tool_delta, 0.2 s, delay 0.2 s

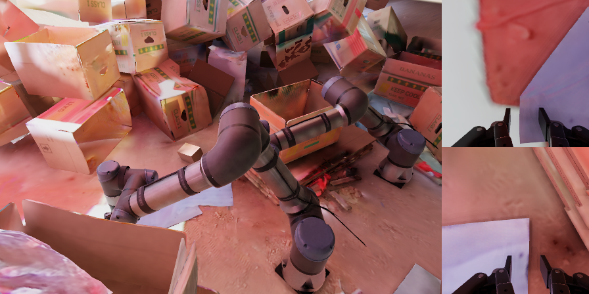R 50 909 912, 0 100 -1, 100 0 3, 42. L -371 910 641, 0 100 0, 96 0 28, 41. Camera 940, 0 62 79, 100 0 0

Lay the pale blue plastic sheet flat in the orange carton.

R499500502500500500460 L499500503500500499460
